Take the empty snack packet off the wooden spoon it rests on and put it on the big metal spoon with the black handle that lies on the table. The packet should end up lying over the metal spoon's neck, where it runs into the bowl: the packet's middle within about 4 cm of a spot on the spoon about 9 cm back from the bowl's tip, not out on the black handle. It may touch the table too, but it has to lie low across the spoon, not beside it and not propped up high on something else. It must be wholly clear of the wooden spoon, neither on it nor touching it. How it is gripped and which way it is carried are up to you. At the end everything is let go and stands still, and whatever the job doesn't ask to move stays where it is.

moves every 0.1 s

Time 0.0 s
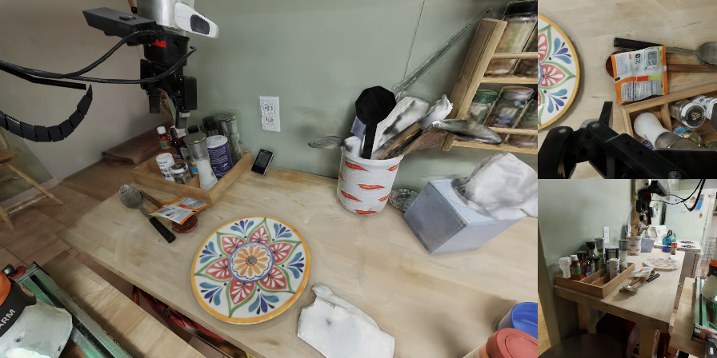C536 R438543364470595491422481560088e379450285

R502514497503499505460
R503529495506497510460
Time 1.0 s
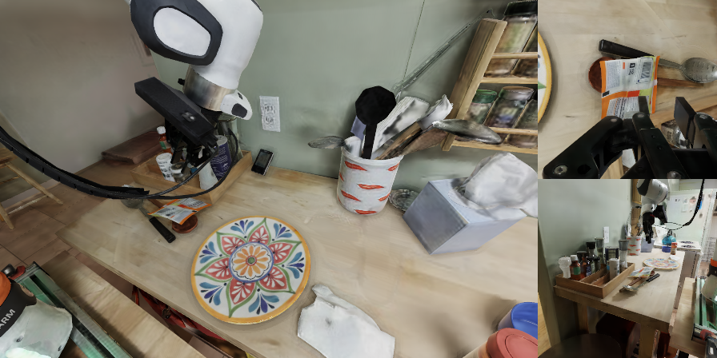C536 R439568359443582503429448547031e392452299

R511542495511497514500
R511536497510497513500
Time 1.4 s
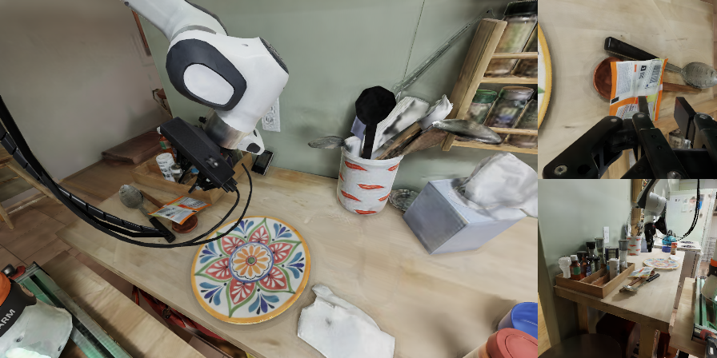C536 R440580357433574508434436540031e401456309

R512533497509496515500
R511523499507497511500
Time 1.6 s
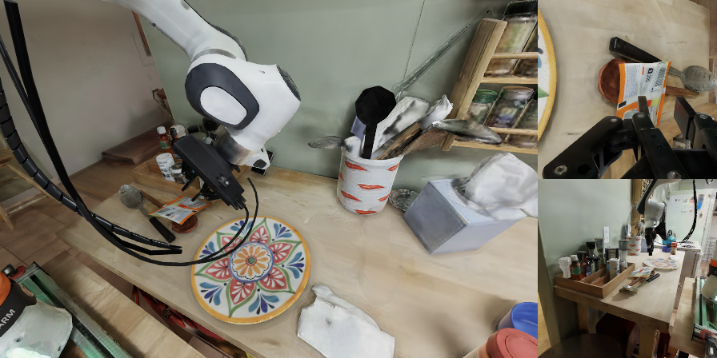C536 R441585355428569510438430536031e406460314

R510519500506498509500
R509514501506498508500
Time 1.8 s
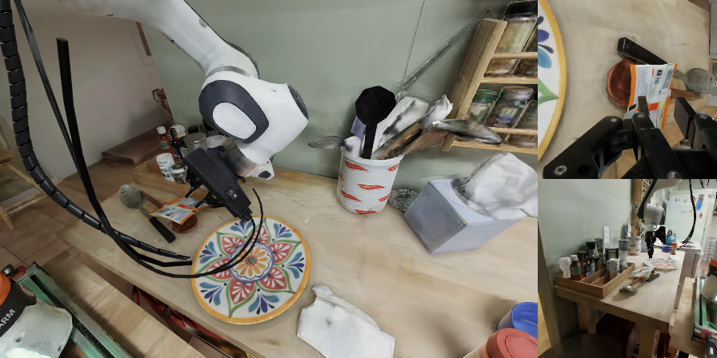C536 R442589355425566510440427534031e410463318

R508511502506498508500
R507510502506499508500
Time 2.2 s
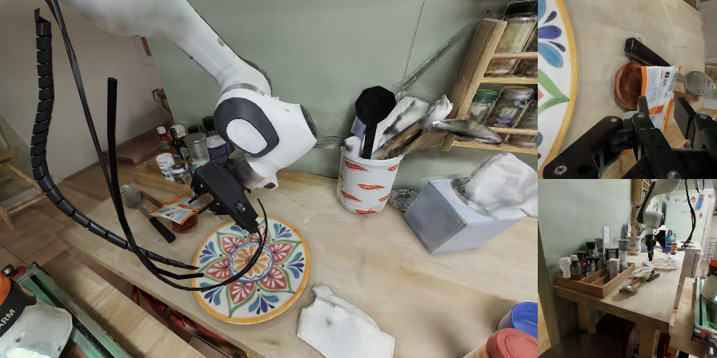C536 R443593354422561511444423530031e414467321

R506506503504499506500
R505505504504500506500
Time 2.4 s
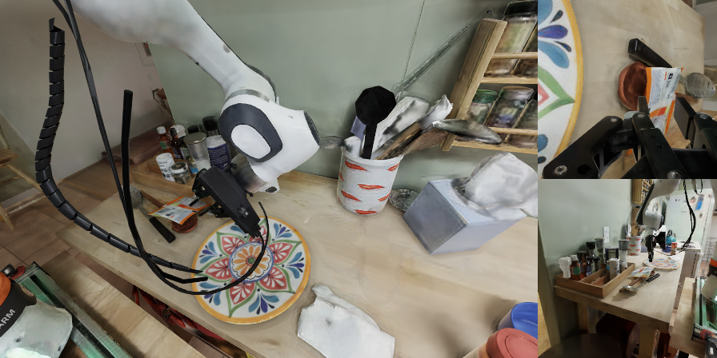C536 R443595353420560511445422529031e416469323

R505505504505500506500
R505504503504500505500
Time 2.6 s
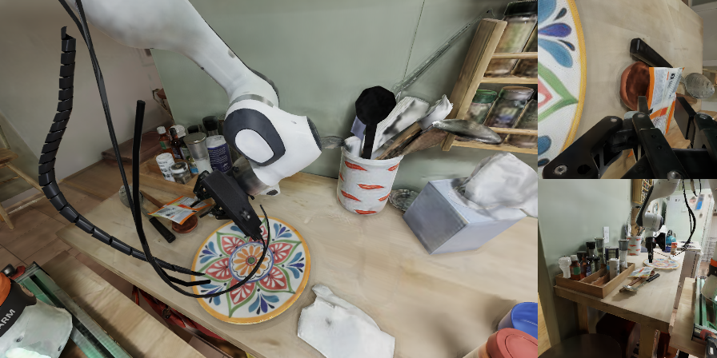C536 R443596353419558511447420528031e418470324

R505501503504500504500
R504498504503501503500
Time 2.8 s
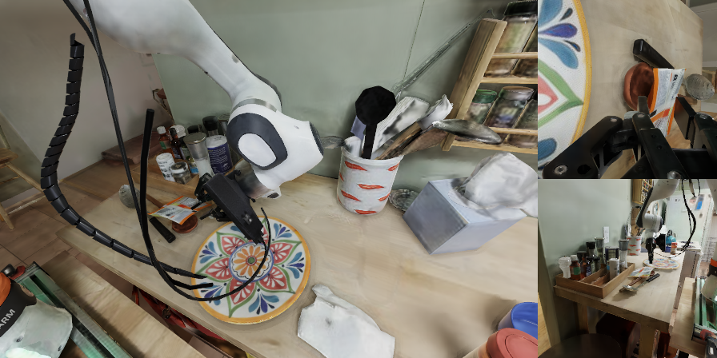C536 R443597353419557511447420528031e419471324

R504496505503501502500
R503495505503501502500
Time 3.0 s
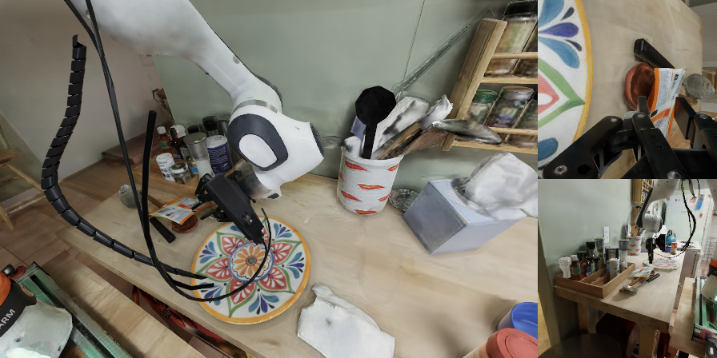C536 R443597353418557511448419528031e419472324

R503495505503501502500
R503496504
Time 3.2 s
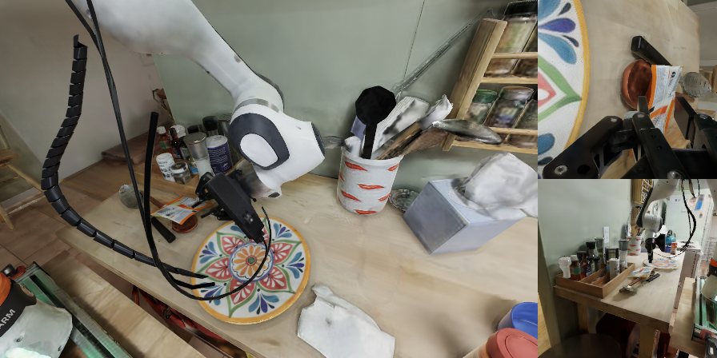C536 R444596354418556512448419527031e419472324

R502498502
hold
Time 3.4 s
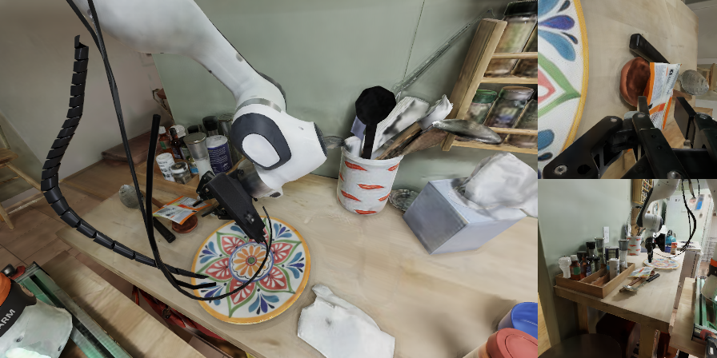C536 R444596354418555513449418526031e420472324

hold
hold
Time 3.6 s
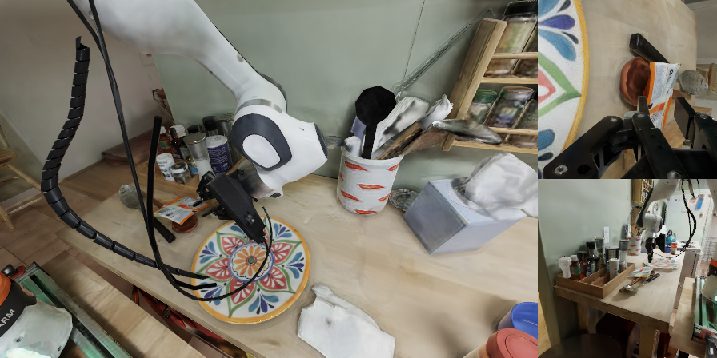C536 R444596354418555513449418526031e420472324

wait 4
R490508502
R481514504
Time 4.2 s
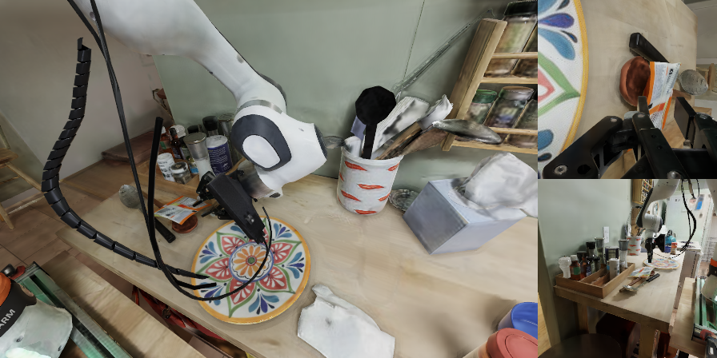C536 R443596355417555513450417526031e420472324

R476518505
R475520504
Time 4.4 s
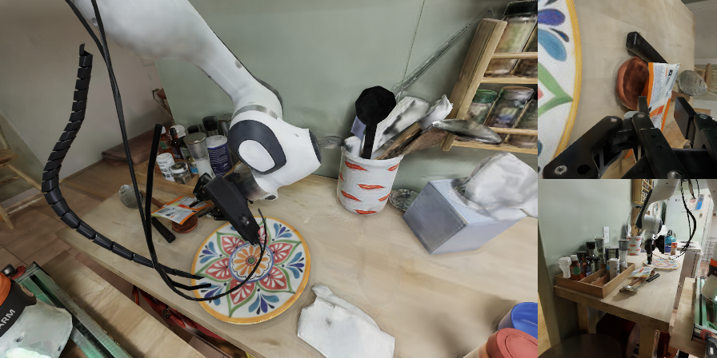C536 R440598356416553513451417526031e420473325

R477519503
R483514502499500497500
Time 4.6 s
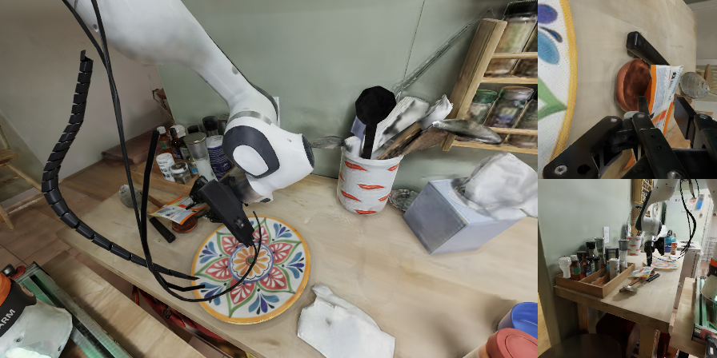C536 R437600357416553513451416526031e420473325

R485511502499500497500
R487508502500500496500
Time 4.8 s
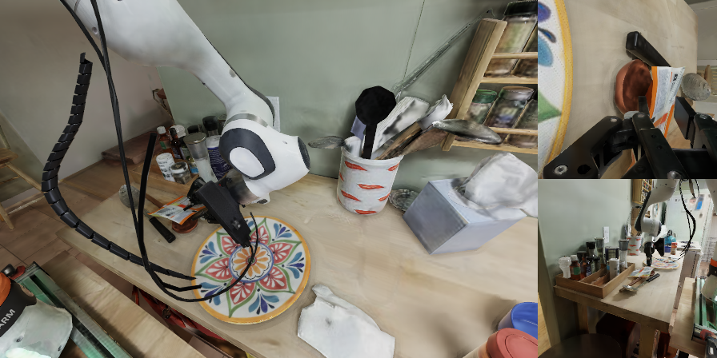C536 R435601357416553513451416526031e419473326

R487507502500500496500
R490506501500500496500
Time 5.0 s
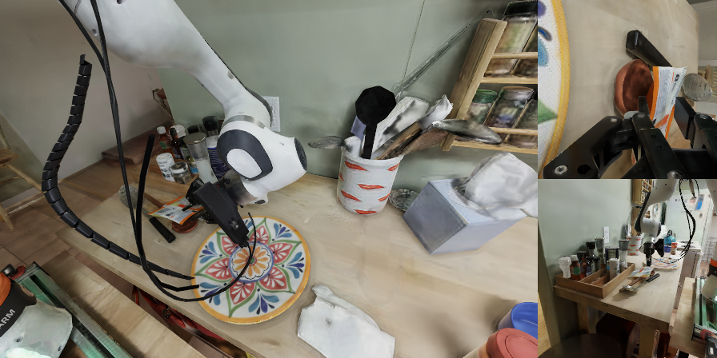C536 R434602358416553513451416526031e419473326

R490505500500500496500
R489504501500501496500
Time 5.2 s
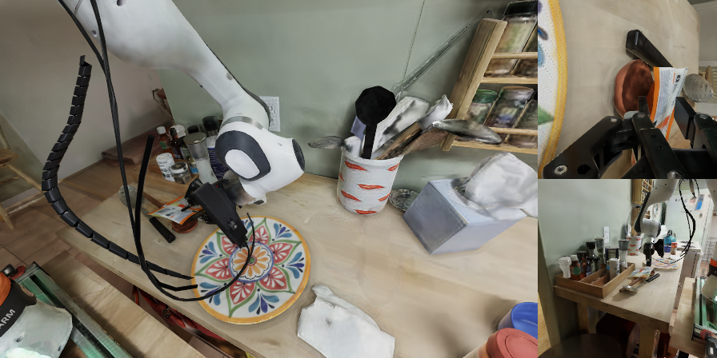C536 R433603358416553512451417526031e419473327

R488503501500501497500
R488503501500501497500
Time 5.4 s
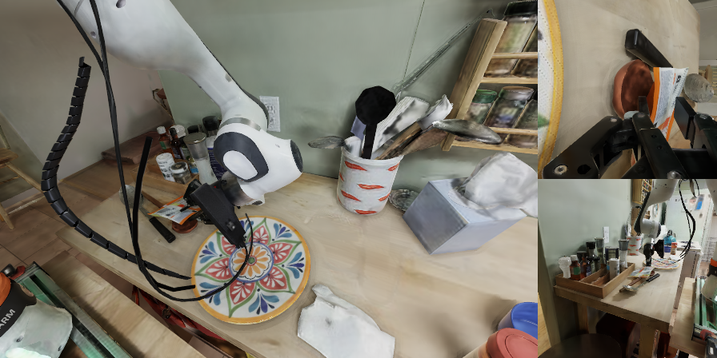C536 R432603358416552513452416526031e419473327

R490502500499500496470
R493501499499500496470
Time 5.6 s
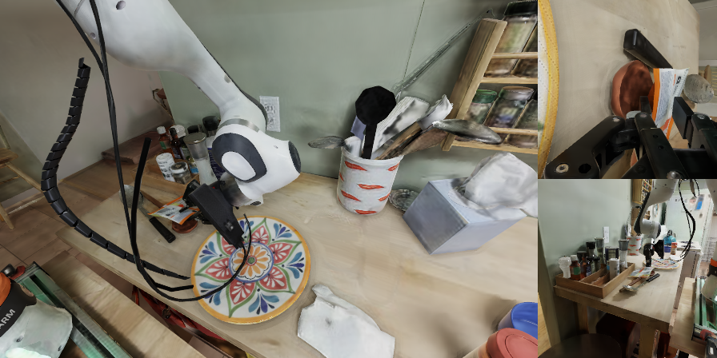C536 R431603359416552513452416526022e419473327

R494500499500500496473
R495500499500501496483
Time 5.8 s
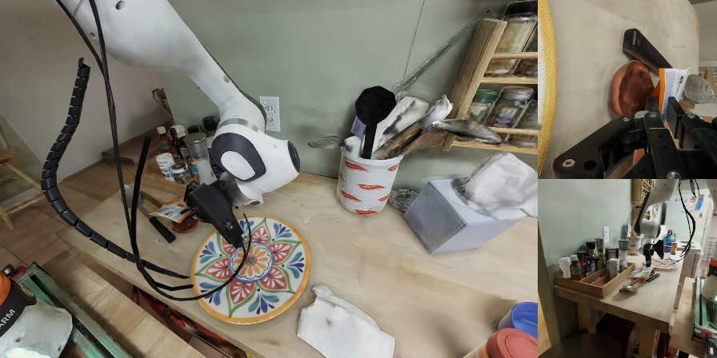C536 R431603359416552512452416526013e418473327

R496500498500501496486
R496500498500501496488
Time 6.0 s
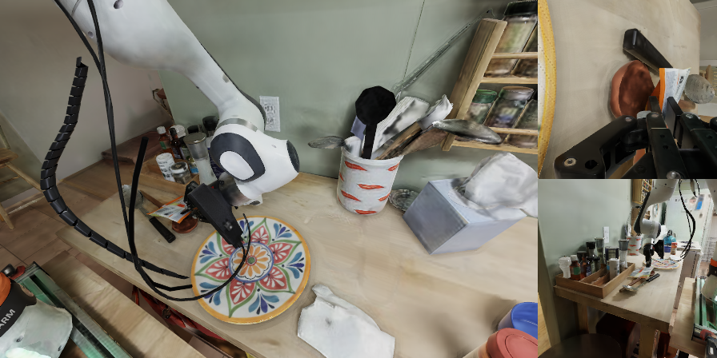C536 R430603359416553513451417526011e418472327

R496500498499500497489
R497500499499500497489
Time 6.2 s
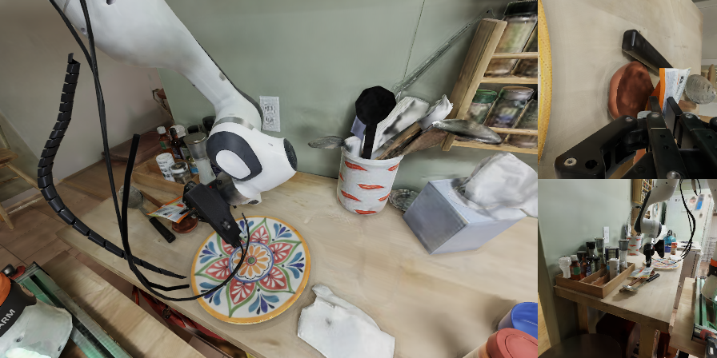C536 R430603359417555513450417525011e417471326

R498501499
hold
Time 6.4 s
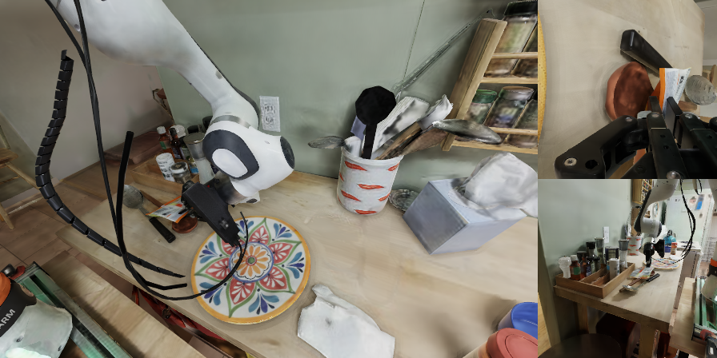C536 R429603359418556513449418525011e416470325

R501501498
R502502498
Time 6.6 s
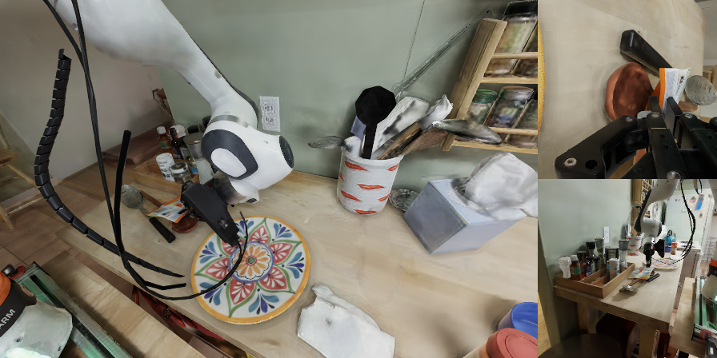C536 R429603359418556513448418525011e416470325

R502502498
R502502499
R502502499
R502502499
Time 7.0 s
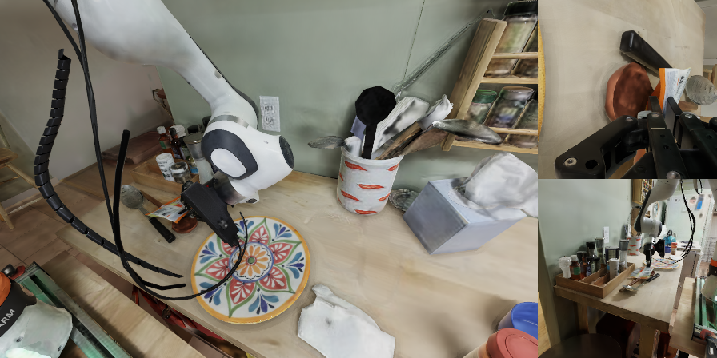C536 R429603359418556513448418526011e416470325

R502502499
R502502499
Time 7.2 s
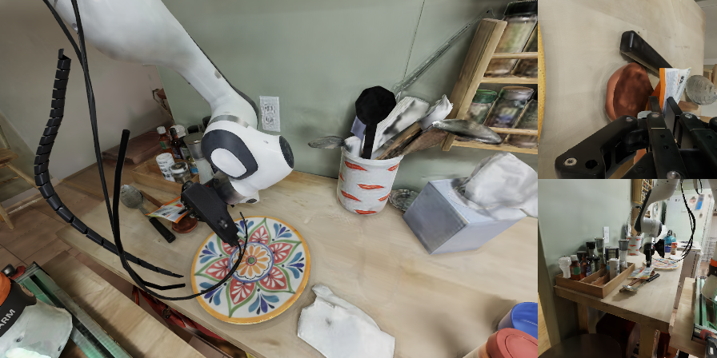C536 R429603358418556513448418526011e416470325

R502501499
R502501499
R492480498502502500490
R482459496504504499490
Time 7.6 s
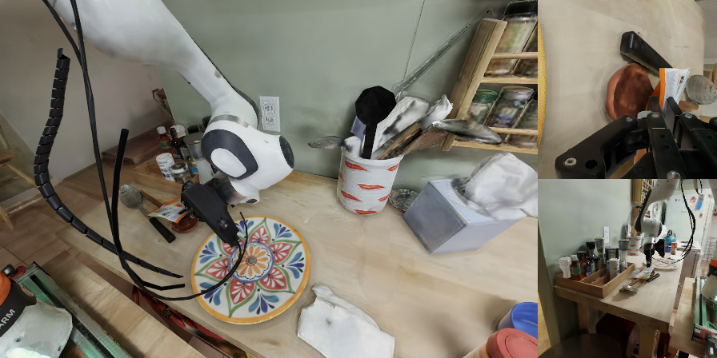C536 R429602358418556514449419527010e415469325

R467456498506507499490
R454456502508508498490
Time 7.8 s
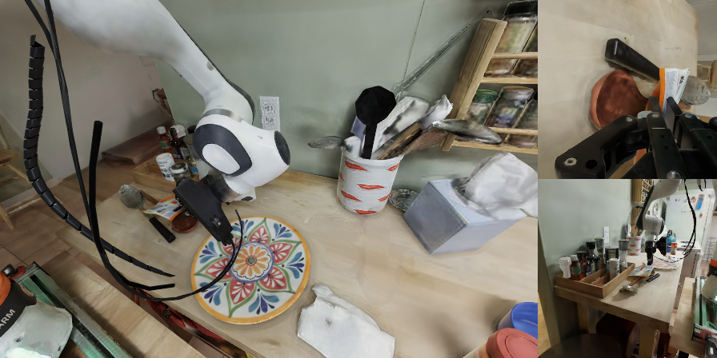C536 R426598357419556516449418527010e412465321

R446463505510510498490
R455473506508508498490
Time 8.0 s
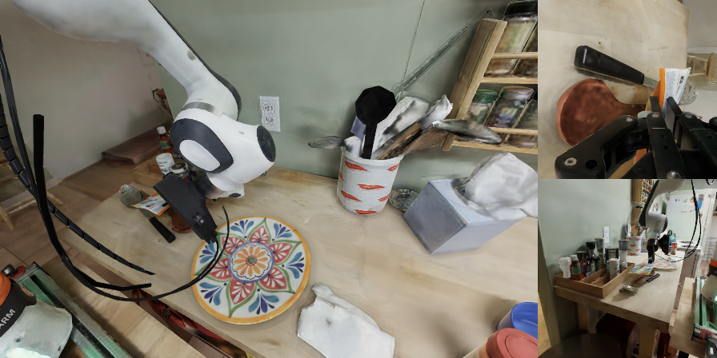C536 R420594358420556521449418526010e407461316

R453480506508508498490
R452484508508509497490
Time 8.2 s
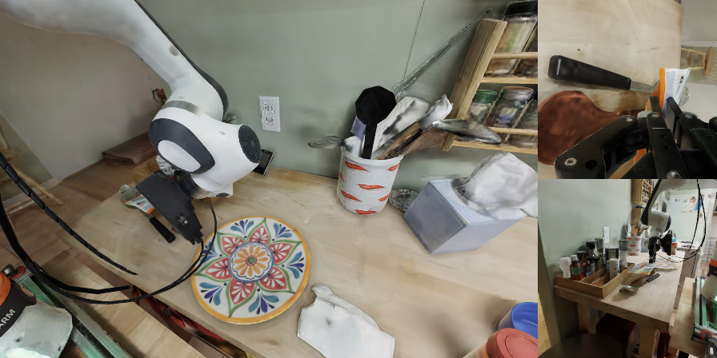C536 R414592358421556525450417526010e403458312

R448486509509509497490
R456486508508507497490
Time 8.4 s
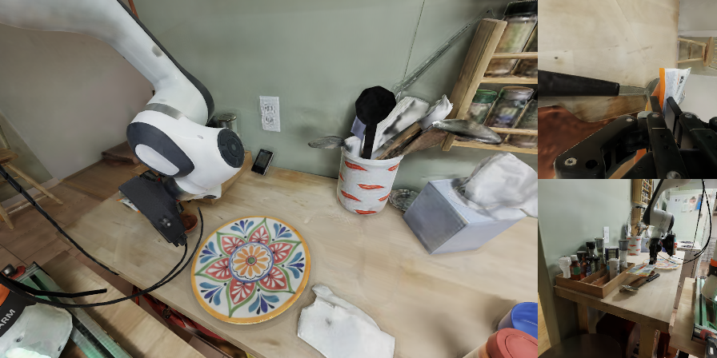C536 R408592359422556530451417527010e399455309

R455487507509507497490
R454489508510507496490
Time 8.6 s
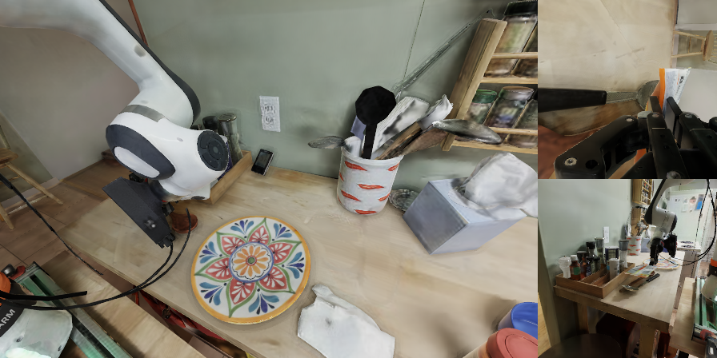C536 R402591360424556533451417527010e396454305

R453490508511507496490
R459491506510505496490
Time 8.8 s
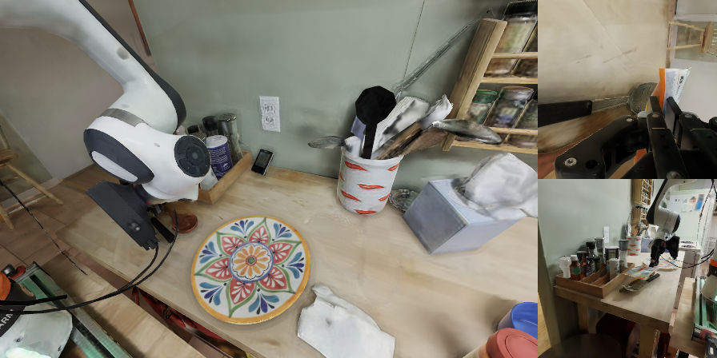C536 R396591361426555538451417526010e392452302

R465495505508504496490
R472498505507503497490
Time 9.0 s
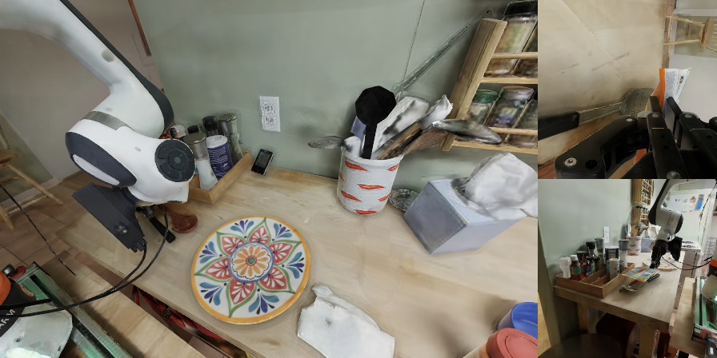C536 R391591362427555540451416525010e390452300

R476500505506502497490
R480501504506501497490
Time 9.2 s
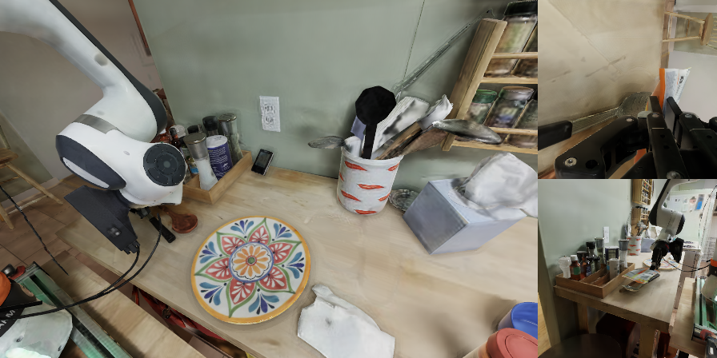C536 R388592362428555542451416525010e389451299

R484501504505501497490
R486501504505500497490
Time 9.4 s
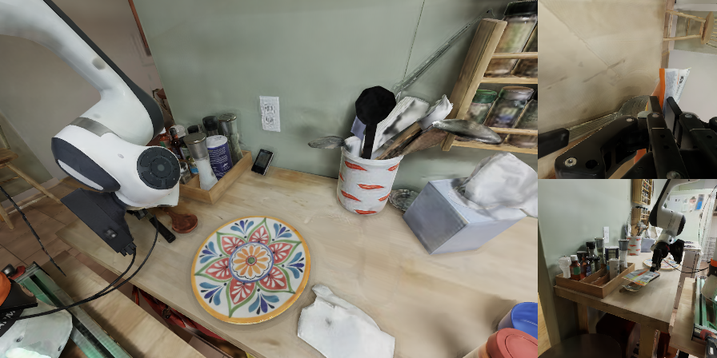C536 R386593362428555543451416525010e389451300

R488501504505500498490
R488501504505500498490
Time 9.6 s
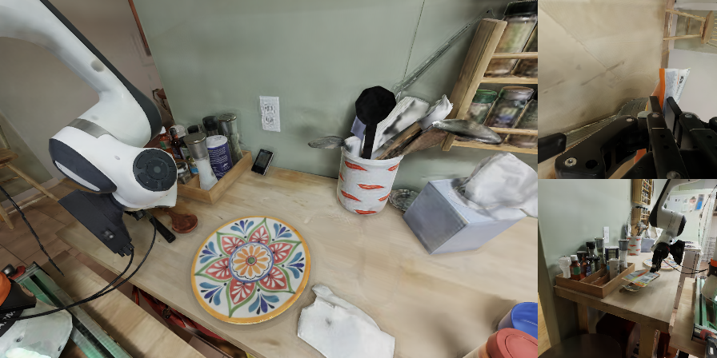C536 R385594363428555543451416525010e389451300

R489502504505500498490
R490502503504500498490
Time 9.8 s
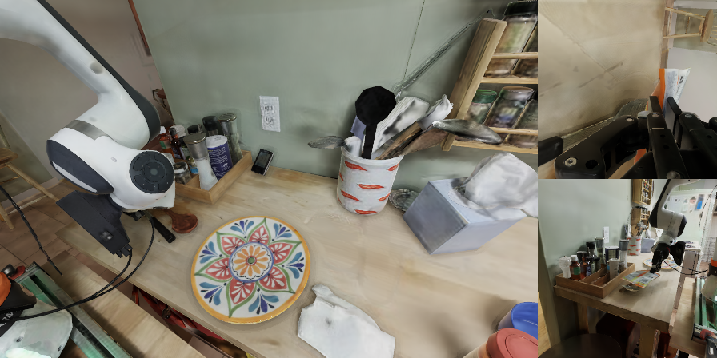C536 R384594363428554544451416524010e388451300

R492502503504500498490
R495500503503499498490
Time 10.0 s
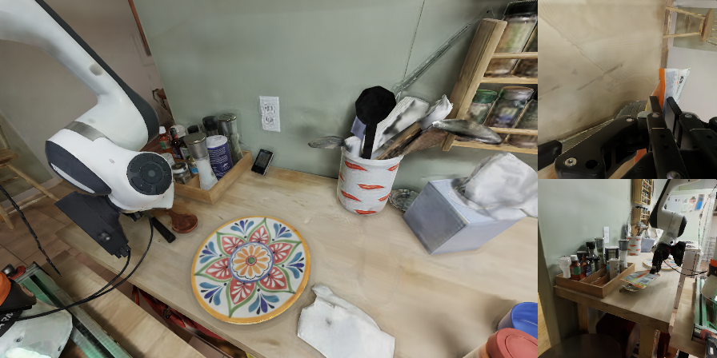C536 R383594363429554544451416524010e388451300

R496500503503499498490
R497499503503499498490
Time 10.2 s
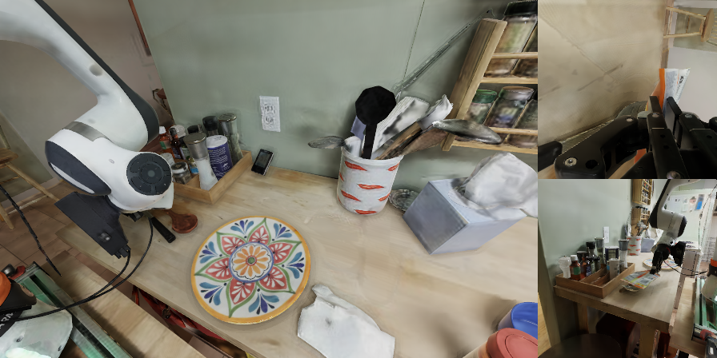C536 R383594363429554544451416524010e388451301

R497499503503499498490
R497499502503500498490
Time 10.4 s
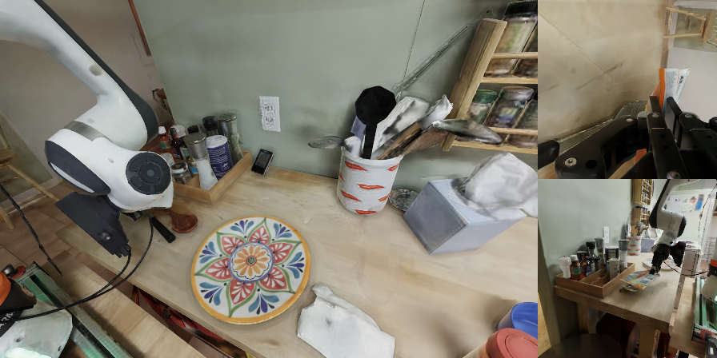C536 R382595364429555544450416523010e388451301

R498499501
R499498500
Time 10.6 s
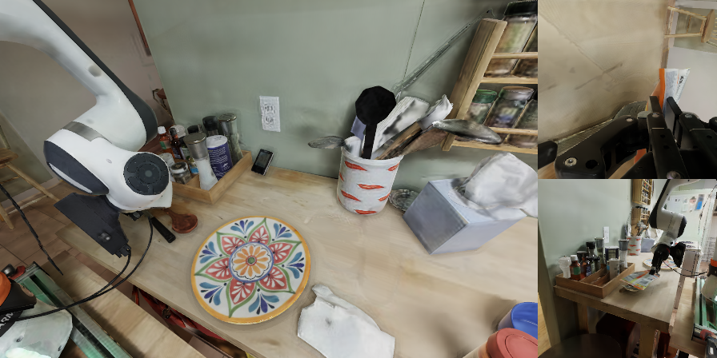C536 R382595364429555545450416522010e388451301

R500497499
R501497500
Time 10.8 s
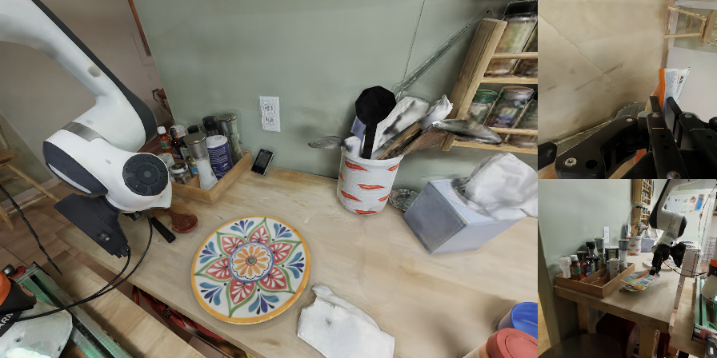C536 R382595364429555545449417522010e388451301

R501497500
R501497500
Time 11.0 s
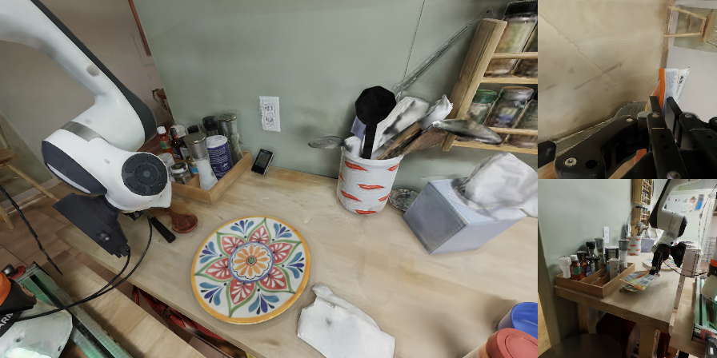C536 R382594364430555545449417522010e388451300

R501498500
hold
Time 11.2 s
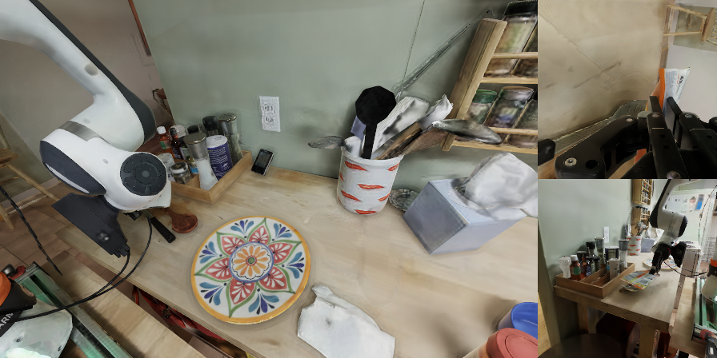C536 R382594364430554546449417522010e387451299

hold
hold
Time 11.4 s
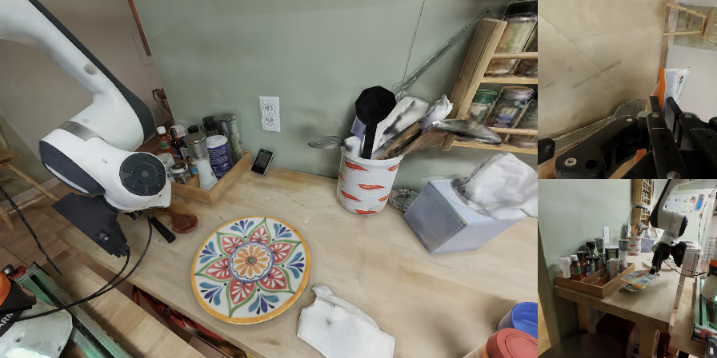C536 R382594364430554546449417521010e387451299

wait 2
R498508499501502499490
R496516498503505498490
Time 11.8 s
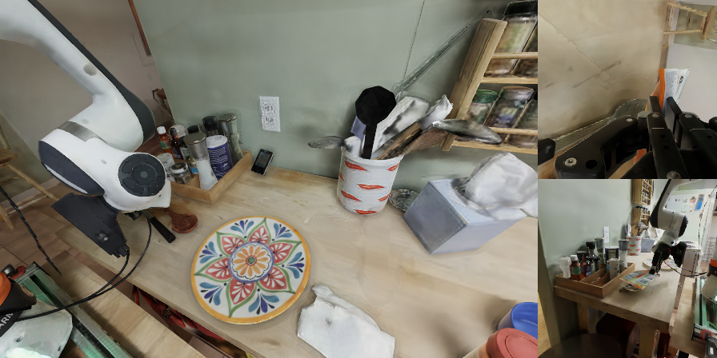C536 R382594364431554547449417522010e387451299

R495519497503506497490
R495520496502504497490
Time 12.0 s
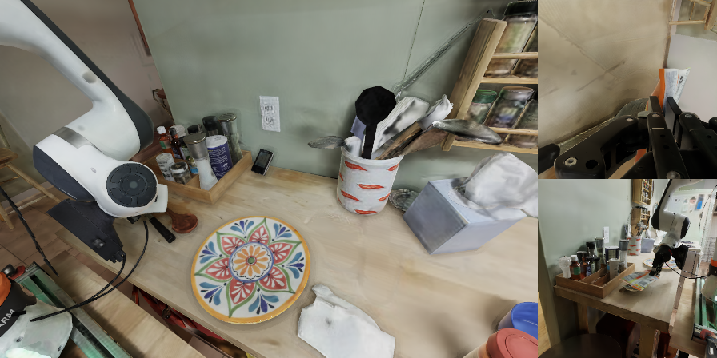C536 R381596364434554551449417522010e388451300

R494520498498502494534
R494519501495500492534
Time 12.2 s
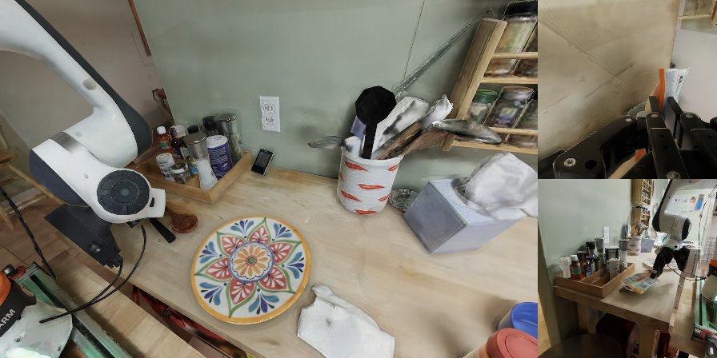C536 R381599363436557552447419524016e388451301

R492517503494498492533
R491514504494498492523
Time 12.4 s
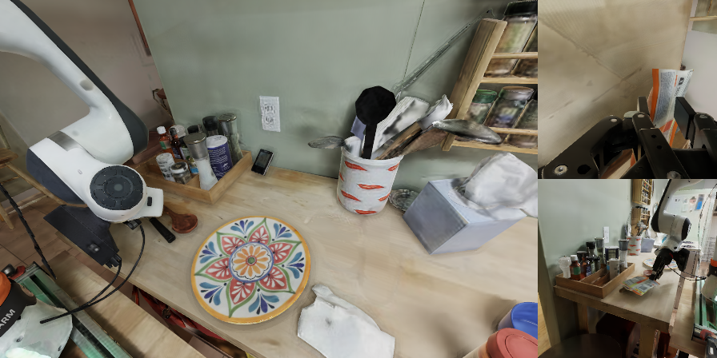C536 R380602363439561550444422526035e387451302

R492512504494498493514
R493511503494499494500
